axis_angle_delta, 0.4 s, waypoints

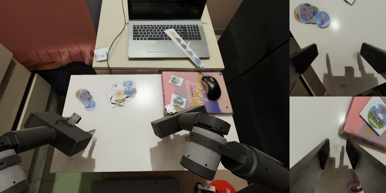R 464 -143 43, 29 10 -95, 34 -94 0, 31. L 440 180 55, 34 -12 -93, -51 -86 -7, 86. Camera 313 -39 599, 41 -3 -91, -2 -100 2

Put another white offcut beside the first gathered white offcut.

right position: 0.0 0.0 0.0; rotation: -0.91 0.04 0.42 0.1; gripper: 3.0
left position: -3.9 -2.7 -3.0; rotation: 0.05 0.54 -0.84 11.9
